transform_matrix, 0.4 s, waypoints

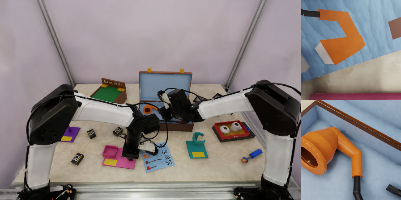R 388 -48 87, 69 41 -60, 55 -83 7, 30. L 180 102 20, 2 13 -99, -99 13 0, 49. Camera -172 28 638, 76 -1 -65, -1 -100 1
right matrix: 0.469 0.553 0.688 0.388 0.383 -0.830 0.406 -0.048 0.796 0.073 -0.601 0.087; gripper: 0.030
left matrix: -0.126 -0.992 0.021 0.180 -0.983 0.128 0.129 0.102 -0.130 -0.004 -0.991 0.020; gripper: 0.049

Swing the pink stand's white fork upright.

right matrix: 0.469 0.553 0.688 0.388 0.383 -0.830 0.406 -0.048 0.796 0.074 -0.601 0.087; gripper: 0.031
left matrix: -0.127 -0.992 0.016 0.180 -0.982 0.128 0.137 0.103 -0.138 0.002 -0.990 0.020; gripper: 0.045
